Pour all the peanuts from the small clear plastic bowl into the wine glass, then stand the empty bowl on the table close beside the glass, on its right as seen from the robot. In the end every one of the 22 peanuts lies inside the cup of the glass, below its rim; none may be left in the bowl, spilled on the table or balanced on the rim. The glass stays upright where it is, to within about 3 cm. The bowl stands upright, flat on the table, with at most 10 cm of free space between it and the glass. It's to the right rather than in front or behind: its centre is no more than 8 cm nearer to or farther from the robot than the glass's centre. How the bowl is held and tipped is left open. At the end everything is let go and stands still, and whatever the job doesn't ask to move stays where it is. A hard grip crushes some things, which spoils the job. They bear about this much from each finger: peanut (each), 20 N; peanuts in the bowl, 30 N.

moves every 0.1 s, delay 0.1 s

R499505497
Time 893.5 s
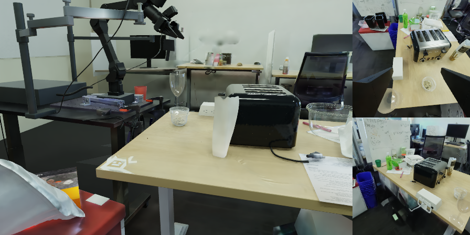C515 R501495555573562472466497406087

R499511495500502500500
R497524488501504501496
R495534483501506501500
R492545476501507501485
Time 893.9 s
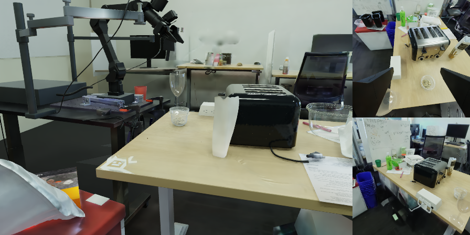C515 R500502551571563469462497408082

R491552474501508501491
R490555471501509502481
R489555471501509502491
R489555471502509502479
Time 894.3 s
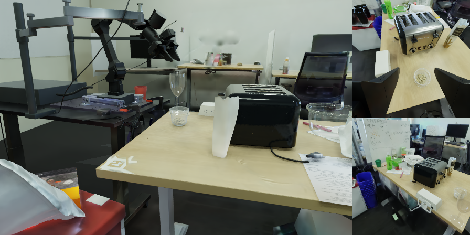C515 R496522540566565462451498413055

R489556471502509502494
R489556471502508502484
R490555471502508501500
R494549475502506501495
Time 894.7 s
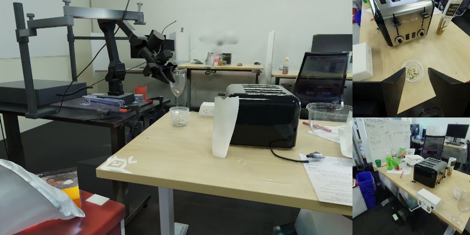C515 R491545529558568456441498420034

R498543480502504501506
R502528487
R504518492
R503508496
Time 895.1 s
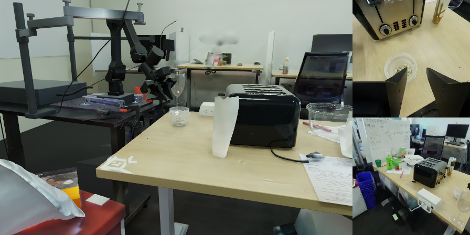C515 R490560522555570454436499423034

R502501499
hold
hold
R503503498
R505506496
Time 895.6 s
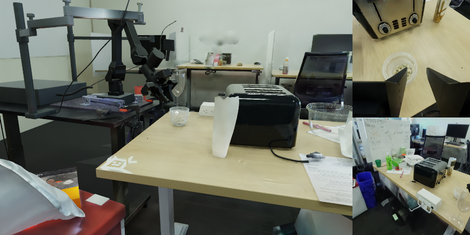C515 R491562521555570454437499423034

R508513493
R510518490500501500500
R510519491
R509516492
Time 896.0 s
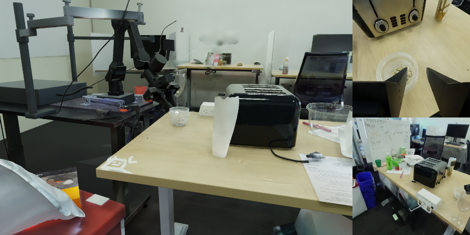C515 R494568518555570454436499423034

R507512494
R505509496
R503504498500500499466
R502501500500500499466
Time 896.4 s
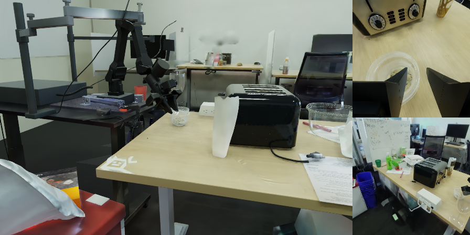C515 R496573517555570454436499423027

R501500500500500500481
hold
hold
hold
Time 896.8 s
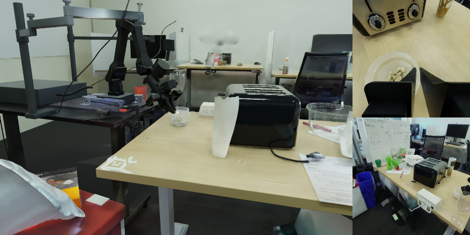C515 R496573516555570454436500423004

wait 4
R500495501
R500489500
R502478502498496502496
R503471505496491505496
